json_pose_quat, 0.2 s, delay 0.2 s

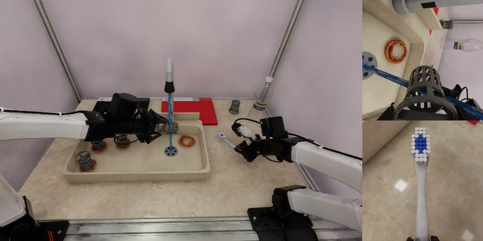R 252 -321 73, 59 35 -72, 59 -81 9, 12. L 286 -8 177, 45 -74 -50, 25 -43 86, 58. Camera -199 -35 638, 75 -7 -66, -7 -100 2
{"right": {"position": [0.252, -0.321, 0.073], "rotation": [0.076, -0.878, -0.303, -0.364], "gripper": 0.012}, "left": {"position": [0.286, -0.008, 0.177], "rotation": [0.480, 0.836, 0.230, 0.134], "gripper": 0.058}}

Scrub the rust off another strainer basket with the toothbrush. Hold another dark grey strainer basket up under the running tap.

{"right": {"position": [0.234, -0.316, 0.030], "rotation": [0.103, -0.884, -0.317, -0.326], "gripper": 0.000}, "left": {"position": [0.286, -0.008, 0.174], "rotation": [0.476, 0.838, 0.230, 0.134], "gripper": 0.018}}
